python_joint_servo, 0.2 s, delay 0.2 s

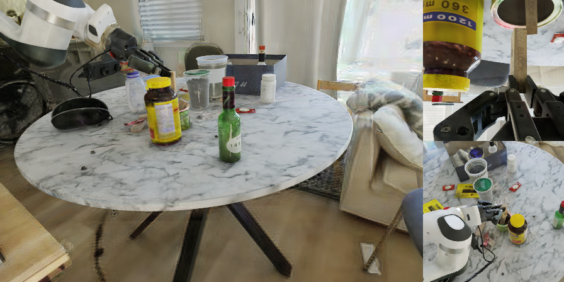R joints 79 57 -79 -146 -20 175 99, 538 -153 154, 36 -77 -54, 90 43 -2, 15. Camera 85 -659 280, 70 56 -44, 61 -79 -5
arm.servo_j([1.387, 0.998, -1.375, -2.543, -0.344, 3.054, 1.734])
arm.gripper.move(0.015)

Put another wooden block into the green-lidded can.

arm.servo_j([1.318, 1.049, -1.282, -2.528, -0.307, 3.107, 1.794])
arm.gripper.move(0.000)
